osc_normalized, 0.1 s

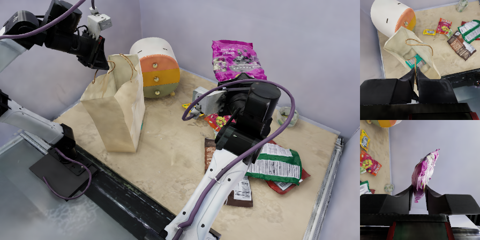R 326 -201 418, 70 71 -10, 11 3 99, 33. L 223 225 364, 78 -15 -61, -19 -98 0, 4. Camera -184 -364 819, 56 39 -73, 58 -82 0

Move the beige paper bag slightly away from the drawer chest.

[0.000, 0.000, 0.000, 0.000, 0.000, 0.000, 0.49, -0.001, 0.002, 0.011, 0.000, 0.000, 0.000, 1.00]
